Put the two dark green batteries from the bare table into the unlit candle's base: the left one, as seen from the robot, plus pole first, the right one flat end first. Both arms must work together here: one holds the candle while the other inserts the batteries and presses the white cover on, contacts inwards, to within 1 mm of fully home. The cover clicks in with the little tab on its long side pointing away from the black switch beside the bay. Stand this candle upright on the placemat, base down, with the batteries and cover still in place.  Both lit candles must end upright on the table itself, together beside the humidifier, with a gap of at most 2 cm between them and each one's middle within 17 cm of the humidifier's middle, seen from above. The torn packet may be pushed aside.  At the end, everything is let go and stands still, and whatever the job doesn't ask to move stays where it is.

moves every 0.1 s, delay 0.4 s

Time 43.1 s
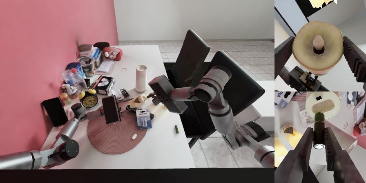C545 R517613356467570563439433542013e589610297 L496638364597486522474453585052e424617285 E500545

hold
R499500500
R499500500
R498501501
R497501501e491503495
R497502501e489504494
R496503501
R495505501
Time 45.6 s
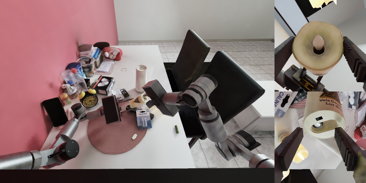C545 R511620358467570563439433542038e582616291 L496638364596486522474453585052e424617285 E500545

R512484493
R519484490499504503500
R525487487499508507500
R527507487497520517500
R528526489495530526500
R528535488494532528500
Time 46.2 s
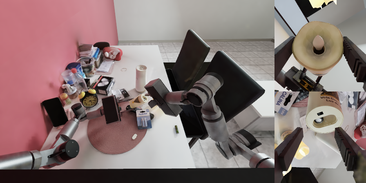C545 R513617356467570563439433543038e583615291 L496638364596486522474453585052e424617285 E500545

R529536487494532528500
R528536485495532528500
R528536484495532528500
R528536481496531529500
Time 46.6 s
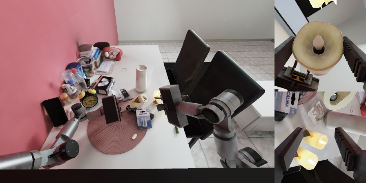C545 R526620351469564570479424561038e586626276 L496638364596486522474453585052e424617285 E500545

R528534479498531530500
R528534477498531530500
R528534476498530530500
R528534476498530530500
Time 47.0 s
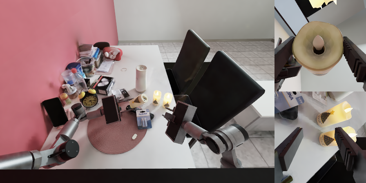C545 R537633346478559577536431563038e587636248 L496638364596486522474453585052e424617285 E500545

R528534476498531530500
R522527481498525524500
R516521485498519518500
R508510492499510509500
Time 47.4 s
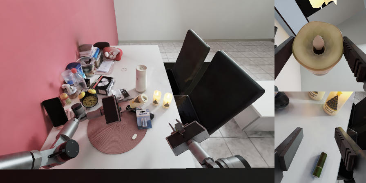C545 R549647338490553584586462534038e585633213 L496638364596486522474453585052e424617285 E500545

R502503497
hold
hold
R498505506501497500500
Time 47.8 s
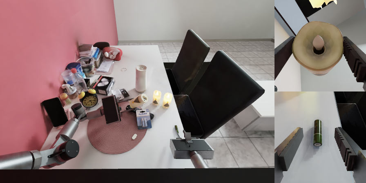C545 R559659330502554584600499498038e573623195 L496638364596486522474453585052e424617285 E500545

R496511513501495500500
R498512512500497500500
R499510509
R500510507
R500510506
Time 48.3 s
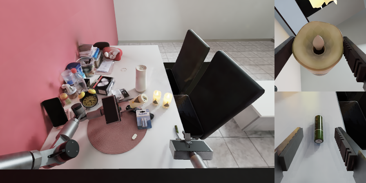C545 R558661331500554584600501499038e574624196 L496638364596486522474453585052e424617285 E500545

R500505504
hold
hold
hold
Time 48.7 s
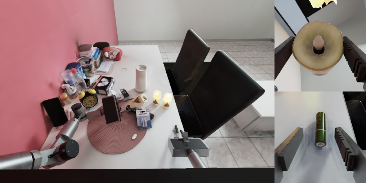C545 R558666334499554584600500501038e576626200 L496638364596486522474453585052e424617285 E500545

hold
R501501499501499500462
R501502498500499500462
R501501499500500500472
R500500500500500500485
